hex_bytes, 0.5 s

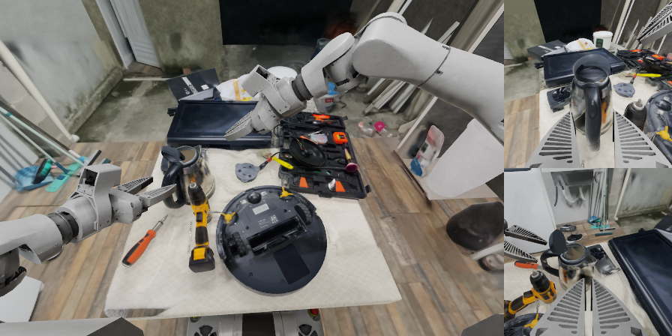R -62 391 467, -70 69 18, 26 1 97, 9. L -256 471 344, 27 56 78, 94 1 -34, 69. Base. Head 0 49. Camera 650, 1 76 65, 100 -1 0

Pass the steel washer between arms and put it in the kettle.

389BDA4078BF690767D04AA973944F7958768EA9D2800800800800800
